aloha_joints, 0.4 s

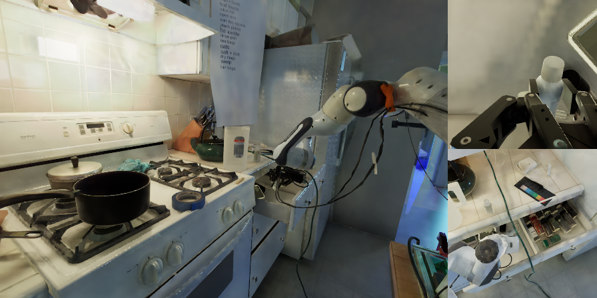R joints -32 53 -3 -91 24 170 14, 642 -452 -110, 39 -21 -89, 87 41 28, 32. Camera 262 658 328, 54 -81 -21, -83 -56 5
[-0.552, 0.923, -0.044, -1.590, 0.411, 2.974, 0.243, 0.36]

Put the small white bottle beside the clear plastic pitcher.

[-0.642, 0.547, -0.034, -1.783, 0.334, 2.537, 0.081, 0.00]
